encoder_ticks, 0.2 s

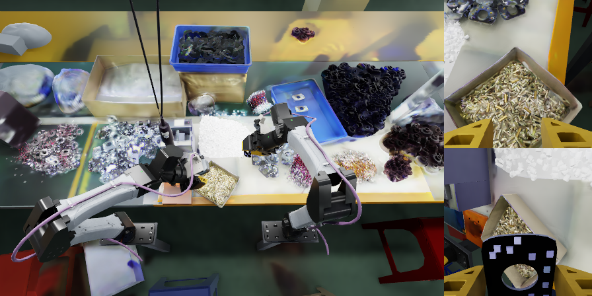R joints 11 88 68 -58 -39 14, 279 -151 158, 5 65 -76, 3 -76 -65, 41. L joints -49 68 41 -15 22 16, 176 17 150, 17 -76 -63, -97 -25 4, 28. Camera -123 -38 952, 46 -1 -89, -1 -100 1
2169,3046,2820,1392,1602,2212,41,1493,2827,2517,1874,2299,2228,28

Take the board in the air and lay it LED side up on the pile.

2154,3118,2898,1288,1748,2163,29,1450,2903,2606,1735,2181,2208,19
